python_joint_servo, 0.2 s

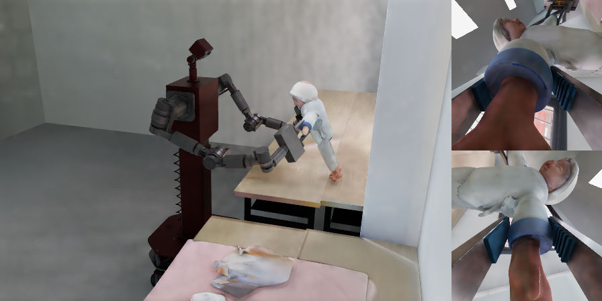R joints 160 -89 98 32 100 -72 -15, 579 -157 311, 32 88 34, -44 -18 88, 47. L joints -122 -83 106 -52 39 -68 42, 547 181 301, 33 -80 50, 47 -32 -82, 58. Torso joints 35. Base. Camera 873 -2040 888, -31 89 -34, 94 33 0
right.servo_j([2.784, -1.551, 1.711, 0.554, 1.753, -1.264, -0.264])
right.gripper.move(0.047)
left.servo_j([-2.125, -1.455, 1.846, -0.910, 0.682, -1.192, 0.732])
left.gripper.move(0.058)
torso.move(0.035)
base.move(0.000, 0.000, 0.000)

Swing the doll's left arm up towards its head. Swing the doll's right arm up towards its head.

right.servo_j([2.788, -1.546, 1.723, 0.530, 1.756, -1.300, -0.321])
right.gripper.move(0.005)
left.servo_j([-2.132, -1.451, 1.845, -0.877, 0.685, -1.241, 0.780])
left.gripper.move(0.019)
